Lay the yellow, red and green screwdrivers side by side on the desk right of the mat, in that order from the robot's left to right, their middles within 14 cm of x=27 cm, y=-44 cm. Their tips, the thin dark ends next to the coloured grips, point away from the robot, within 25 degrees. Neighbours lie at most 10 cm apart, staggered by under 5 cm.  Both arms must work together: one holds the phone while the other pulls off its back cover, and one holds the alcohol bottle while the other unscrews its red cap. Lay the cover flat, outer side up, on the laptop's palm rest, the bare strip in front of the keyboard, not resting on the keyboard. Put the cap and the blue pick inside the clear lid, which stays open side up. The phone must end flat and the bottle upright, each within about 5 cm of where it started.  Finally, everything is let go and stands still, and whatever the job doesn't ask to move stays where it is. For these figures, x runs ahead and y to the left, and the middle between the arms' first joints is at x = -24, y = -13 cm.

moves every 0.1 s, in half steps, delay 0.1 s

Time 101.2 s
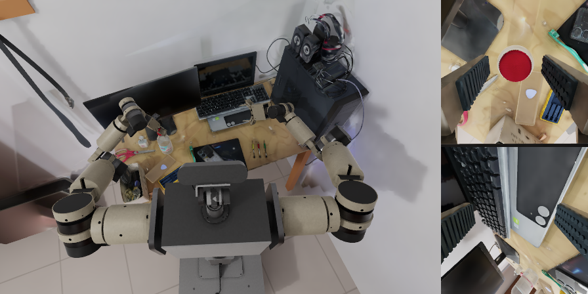C561 R531788465438566543523567429075e607728374 L428764419515596524585500447048e382727366

L500500500500500500460
L500500500500500500472
L500500500500500500472
L500500500500500500472
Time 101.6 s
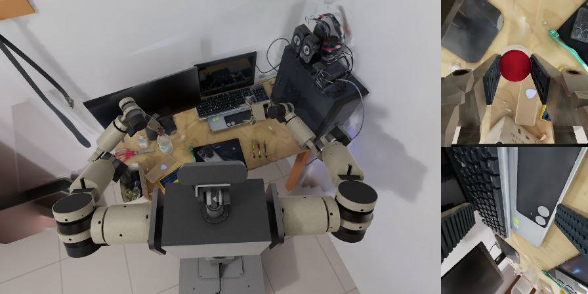C561 R531788465438566543523567429075e607728374 L428764419515596524585500447030e382727366

L500488500
L500476500
L500472500
L500472500
L500472502
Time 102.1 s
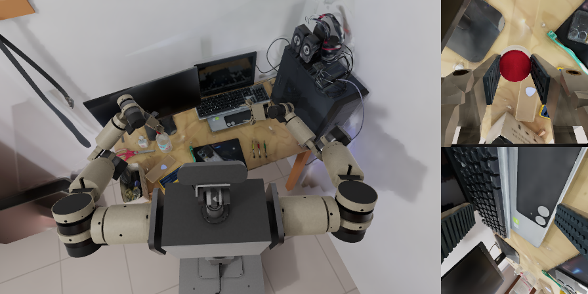C561 R531788465438566543523567429075e607728374 L428759419514596524585500447030e382724367

L500478502
L502490500
hold
hold
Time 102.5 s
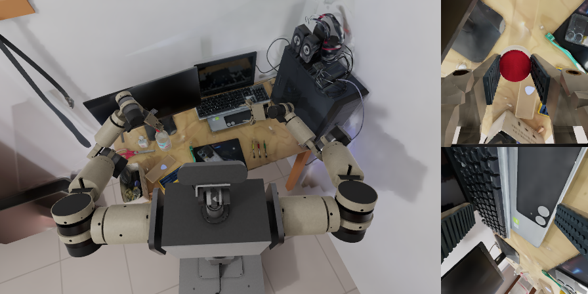C561 R531788465438566543523567429075e607728374 L428755420514596524585500447030e383721368

hold
L502500500498502500490e502498500
L508500498498510500490e504494502
L516500499500518502490e508492504
L524502499498526504490e514486507
L532502498496534504490e518482507
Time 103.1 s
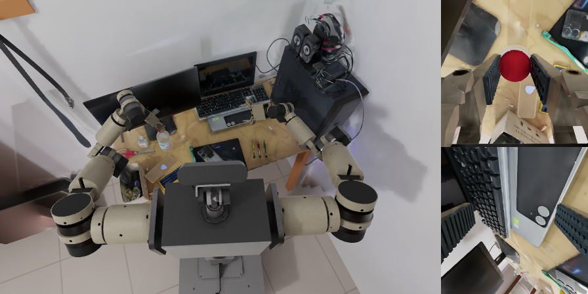C561 R531788465438566543523567429075e607728374 L431755419516596521579501438030e384720368

L536502496496540502490e520480507
L540502494498544502490e520480507
L540502494498546502490e522476507
L542500492498546500490e524474507
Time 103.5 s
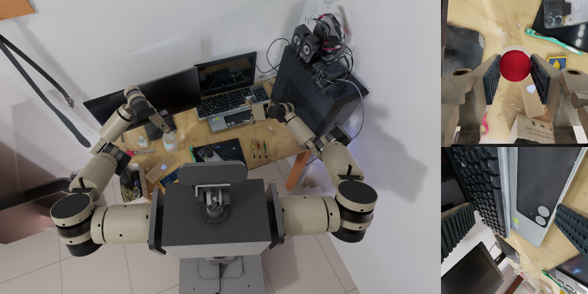C561 R531788465438566543523567429075e607728374 L439756418519597513555500416030e389715370

L542498492498546500490e526474507
L540498492498546498490e526472505
L540498492500544496490e522474505
L536498492500542498490e522476503
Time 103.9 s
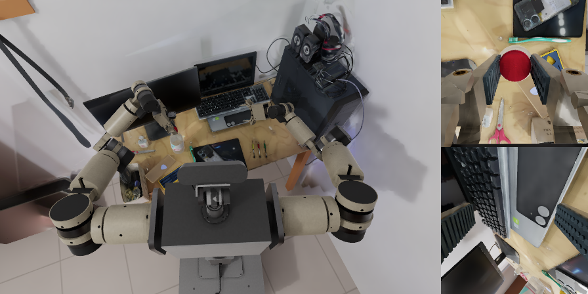C561 R531788465438566543523567429075e607728374 L449756417524597504521499402030e394710371

L532496492500536498490e522476503
L528496493500530496490e516482501
L522498493500526496490e514486501
L516498495502518496490e510490501
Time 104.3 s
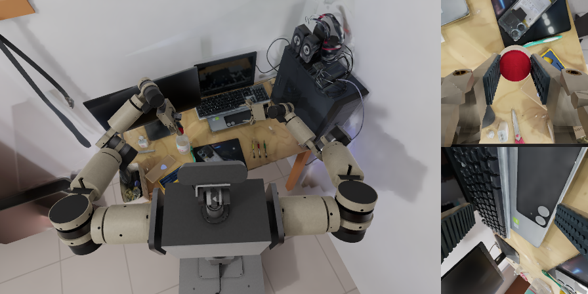C561 R531788465438566543523567429075e607728374 L456755415526596498494500400030e398705372

L510498499500510498490e506494500
Le506494500
hold
hold
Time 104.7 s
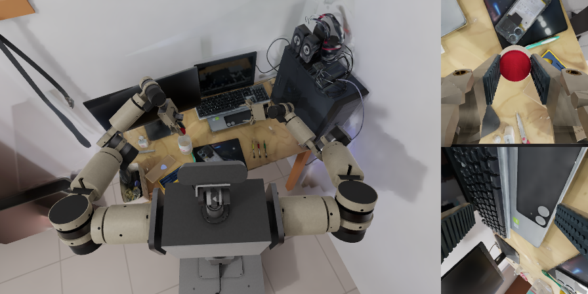C561 R531788465438566543523567429075e606728374 L457755415527596497488500401030e399704372

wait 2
R496500498e500502500
R486502491496502502500e496504498
R477506483494502504500e492506498
R465506476492502506500e490510496
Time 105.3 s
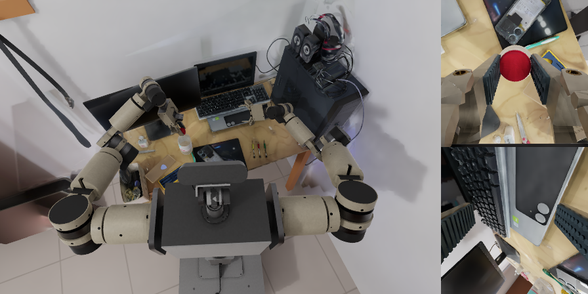C561 R529788464438566542522566428075e606728373 L457755415527596496488500401030e399704372

R453506470488506507500e482512495
R446504463486506509500e480514493
R440504457484506509500e478516493
R432502453481508511500e474516491
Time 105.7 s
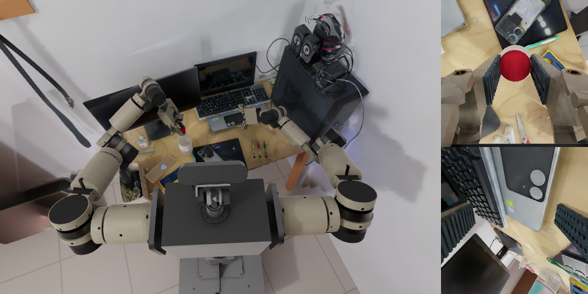C561 R518790456436566538514559421075e602731372 L457755414527596496488500401030e399704372

R429500446481508511500e475518489
R427498444479510513500e475520487
R425494440479512513500e473520487
R425490438479512513500e473520485
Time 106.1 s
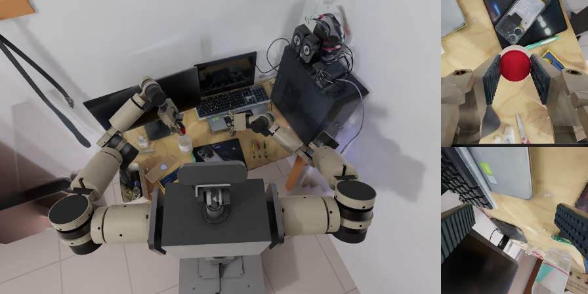C561 R502789445432566533502547412075e597735369 L457755414527596496488500401030e399704372

R425486438477510515500e471518485
R429482438477512515500e471516485
R431478440479512515500e473518483
R435476441479510515500e473516483
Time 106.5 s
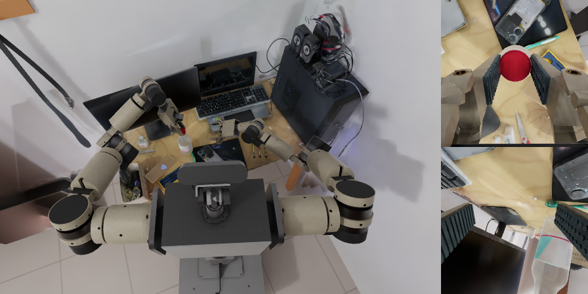C561 R486785431428563529489530405075e591739366 L457755414527596496488500401030e399704372

R441472443479512515500e475514483
R446472449481512513500e477512485
R452474454483510511500e477510485
R458474458483508511500e481508487
